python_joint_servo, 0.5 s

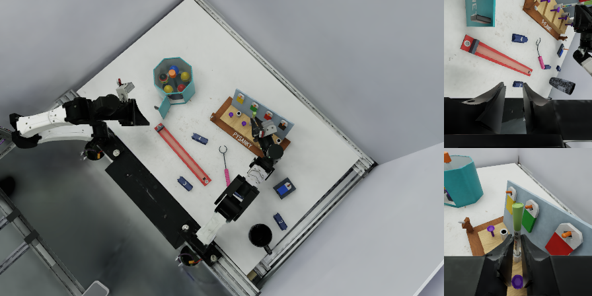R joints 5 128 71 56 -62 0, 505 -108 130, 39 92 1, 92 -38 -1, 9. L joints -31 35 43 -49 -2 -69, 172 174 201, 67 -34 -66, 36 -63 69, 29. Camera 116 -321 1487, 15 16 -98, 72 -70 0
right.servo_j([0.084, 2.233, 1.236, 0.976, -1.082, -0.001])
right.gripper.move(0.009)
left.servo_j([-0.538, 0.614, 0.749, -0.859, -0.039, -1.210])
left.gripper.move(0.029)

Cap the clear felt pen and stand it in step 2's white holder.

right.servo_j([0.085, 2.255, 1.230, 1.001, -1.080, -0.002])
right.gripper.move(0.000)
left.servo_j([-0.557, 0.632, 0.679, -0.703, 0.021, -1.113])
left.gripper.move(0.030)
